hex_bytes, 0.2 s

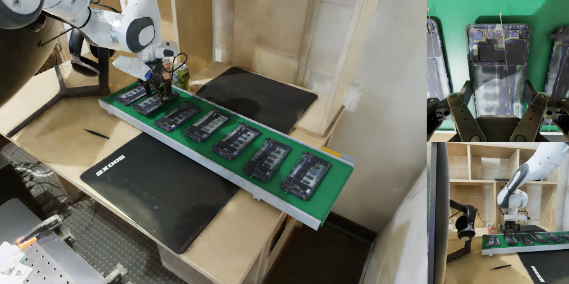R -206 576 866, -2 100 0, 78 2 -62, 76. Camera 646, -1 67 74, 100 1 0

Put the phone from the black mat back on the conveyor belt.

7F980080080080080098E
